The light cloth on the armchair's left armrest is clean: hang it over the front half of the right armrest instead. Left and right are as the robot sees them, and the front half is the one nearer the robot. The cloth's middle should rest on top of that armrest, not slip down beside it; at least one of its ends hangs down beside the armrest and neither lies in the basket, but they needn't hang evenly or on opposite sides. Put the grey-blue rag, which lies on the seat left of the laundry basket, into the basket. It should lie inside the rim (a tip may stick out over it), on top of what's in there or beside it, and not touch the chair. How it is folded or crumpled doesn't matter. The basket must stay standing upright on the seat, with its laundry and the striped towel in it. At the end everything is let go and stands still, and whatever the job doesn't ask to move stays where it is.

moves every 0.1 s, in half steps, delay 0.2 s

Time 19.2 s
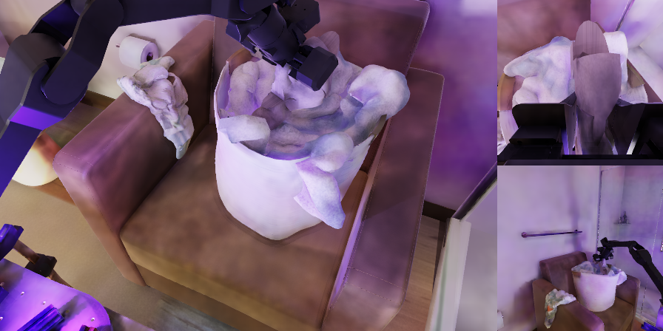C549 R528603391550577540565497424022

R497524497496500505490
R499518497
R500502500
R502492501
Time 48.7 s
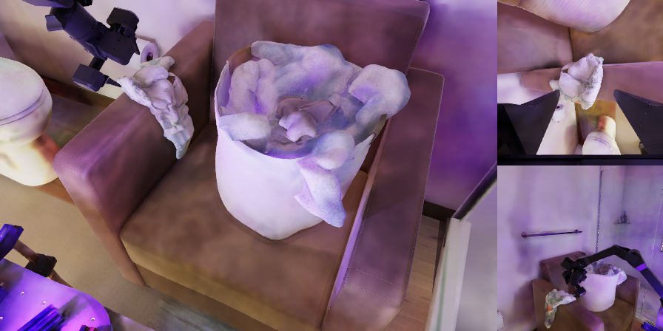C549 R430624422527589535455544423085

R487506500501504504500
hold
hold
hold
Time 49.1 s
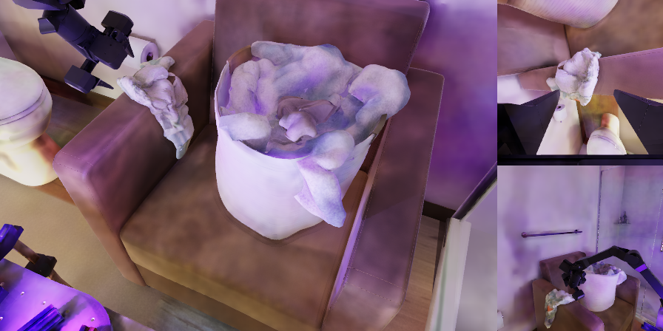C549 R427625422527590535451544425085

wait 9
R501512504
R504524508
R503530510
R503528510
R502518505
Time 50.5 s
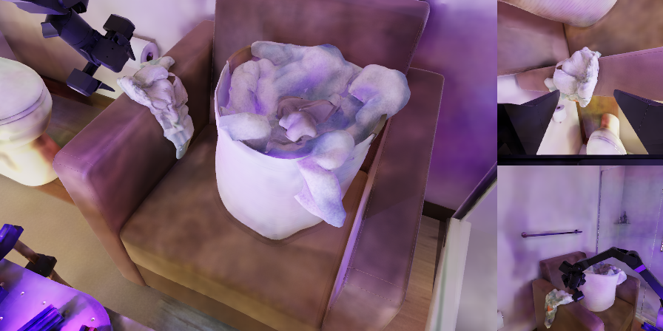C549 R427629423527590535451544425085

R502516507501502498500
R502518507
R502522507
R504520506
